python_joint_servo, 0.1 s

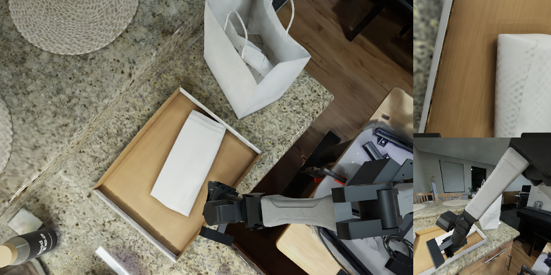R joints 44 134 81 -8 9 -65, 404 296 37, 45 21 -87, 84 24 50, 18. Camera 422 309 1066, 8 -11 -99, -78 -63 0
arm.servo_j([0.766, 2.343, 1.419, -0.145, 0.161, -1.143])
arm.gripper.move(0.018)

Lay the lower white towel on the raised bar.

arm.servo_j([0.758, 2.376, 1.495, -0.124, 0.159, -1.151])
arm.gripper.move(0.020)
